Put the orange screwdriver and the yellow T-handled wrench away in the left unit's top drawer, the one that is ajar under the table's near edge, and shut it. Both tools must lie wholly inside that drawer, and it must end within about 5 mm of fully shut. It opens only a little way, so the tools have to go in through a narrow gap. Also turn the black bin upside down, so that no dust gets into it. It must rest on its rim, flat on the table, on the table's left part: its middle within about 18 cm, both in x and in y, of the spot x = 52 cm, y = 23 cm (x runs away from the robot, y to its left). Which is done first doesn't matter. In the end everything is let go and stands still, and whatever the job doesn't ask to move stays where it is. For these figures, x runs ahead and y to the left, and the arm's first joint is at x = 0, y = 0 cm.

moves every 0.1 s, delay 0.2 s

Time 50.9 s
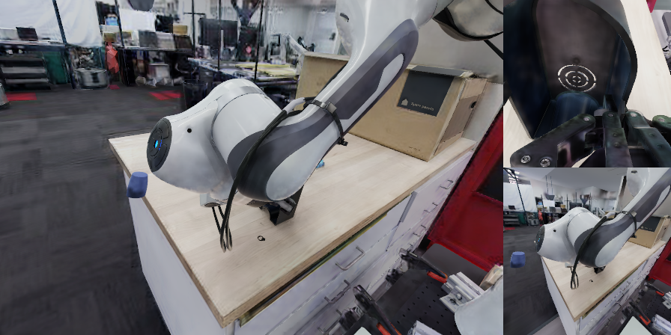C528 R532584368562557553564502423004e585475346

R500500500500500500523
R500500499500500500513
R491492492
R482484484
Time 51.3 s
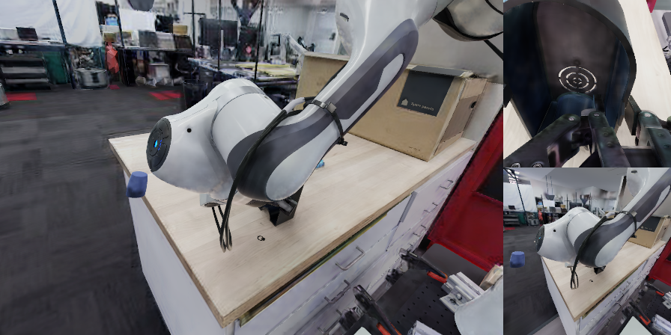C528 R532584368562557553564502423030e584475346

R478477484497501502500
R482478490495502505500
R488479502492503510540
R490480506490503513540
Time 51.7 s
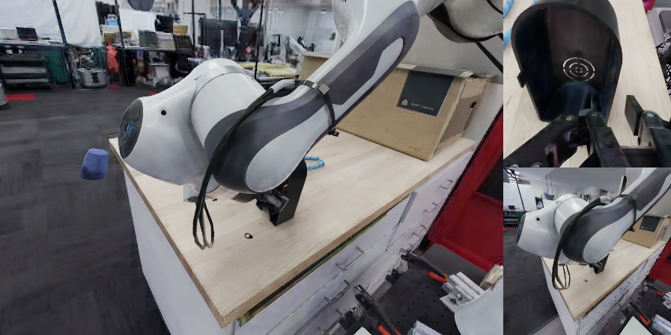C528 R524576362561561551563502422029e585474344

R492479507488503515540
R493479507488504516540
R493480507488504516537
R493480507489503515527
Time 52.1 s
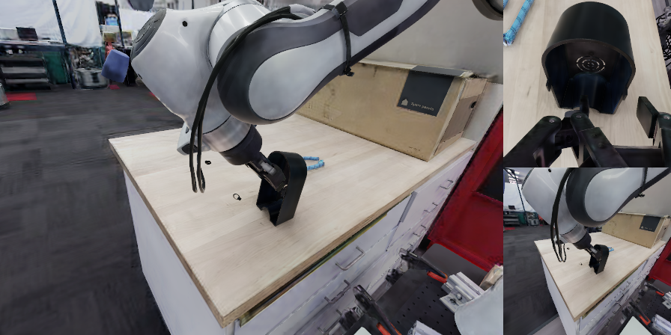C528 R519568365550577539559502419056e594467343

R495482507489503515518
R498483508489503515508
R505485510489502515500
R509487510490501515500e522485450
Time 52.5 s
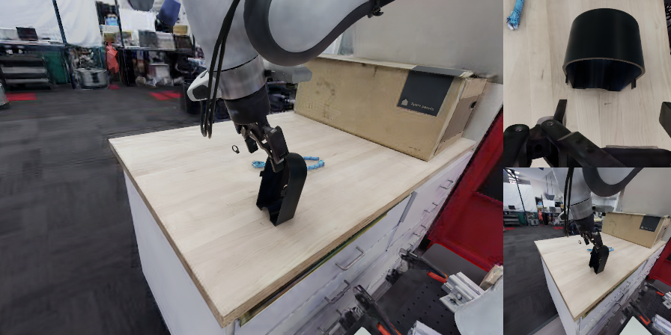C528 R516559368533592522554501416088e607460336

R518492512491501515500
R522494512491501516500
R527498515491500515500
R528498518491500515500
